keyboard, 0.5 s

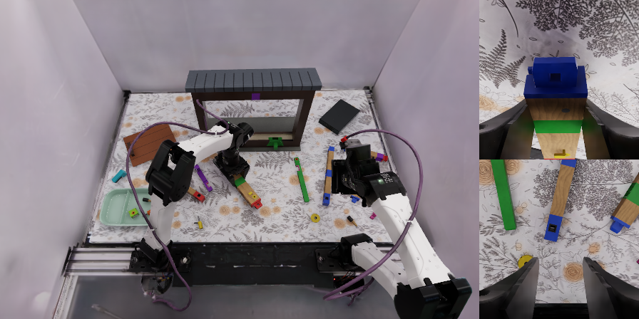R 302 800 382, 1 82 57, 100 -1 0, 41. L -31 915 461, -2 100 -4, 81 4 58, 40. Camera 949, -2 86 51, 100 2 0

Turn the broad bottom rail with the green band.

L> f2 e1 x40
